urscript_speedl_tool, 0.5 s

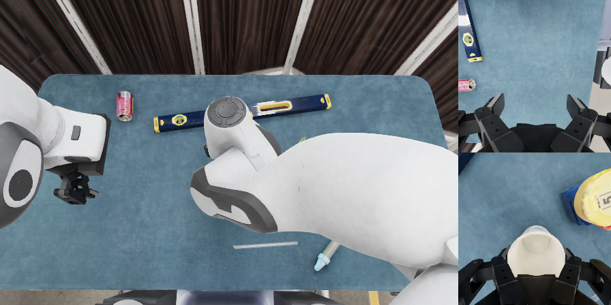R -4 765 241, 0 100 -1, 80 0 -60, 61. L -263 538 166, 1 100 2, 0 2 -100, 85. Camera 846, 0 93 36, 100 0 0

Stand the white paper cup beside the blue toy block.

speedl(in_tool([0.013, 0.012, 0.027, 0.00, 0.00, 0.00]), a=5) # right
rq_move(72) # right
speedl(in_tool([0.000, 0.000, 0.000, 0.00, 0.00, 0.00]), a=5) # left
rq_move(0) # left
